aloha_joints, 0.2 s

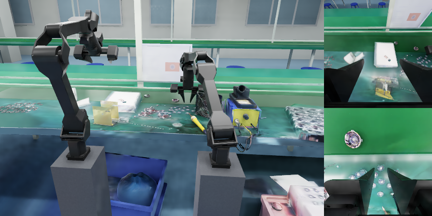R joints 12 144 132 -70 2 13, 508 -149 36, 15 -1 -99, -2 -100 0, 29. L joints 2 70 73 -45 0 1, 352 261 273, 74 3 -67, 3 -100 -1, 86. Camera -655 -105 462, 92 8 -38, 8 -100 0
[0.027, 1.227, 1.280, -0.782, -0.008, 0.012, 1.00, 0.204, 2.514, 2.299, -1.213, 0.037, 0.221, 0.34]

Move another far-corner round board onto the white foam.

[0.027, 1.227, 1.280, -0.782, -0.008, 0.012, 1.00, 0.203, 2.541, 2.311, -1.219, 0.033, 0.213, 0.35]
